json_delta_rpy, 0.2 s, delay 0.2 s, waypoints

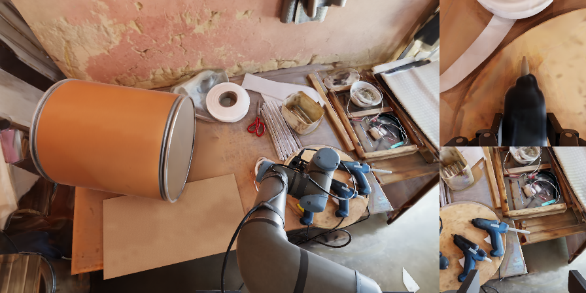R 373 -367 431, 48 -1 -88, 2 -100 2, 87. L 445 -31 32, 0 0 -100, 79 -62 0, 48. Camera 133 298 1058, 45 0 -89, 0 -100 0

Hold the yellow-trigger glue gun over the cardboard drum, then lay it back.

{"left": {"position": {"x": 0.1, "y": 0.0, "z": -0.4}, "rotation": {"roll": 0.0, "pitch": 0.0, "yaw": -0.1}, "grip": 0.16}}
